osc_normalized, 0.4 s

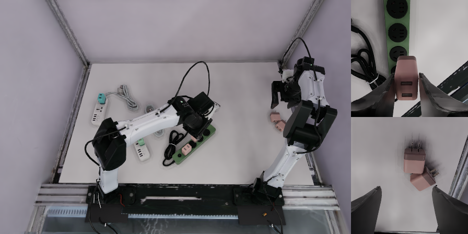R 384 -447 115, 24 2 -97, 2 -100 -2, 66. L 227 -54 133, 18 -36 -91, -72 -68 13, 26. Camera -152 10 945, 49 3 -87, 1 -100 -3

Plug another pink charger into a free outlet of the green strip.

[0.006, -0.028, -0.079, -0.015, 0.048, -0.049, -0.59, -0.001, -0.001, -0.026, 0.043, -0.038, -0.011, 1.00]
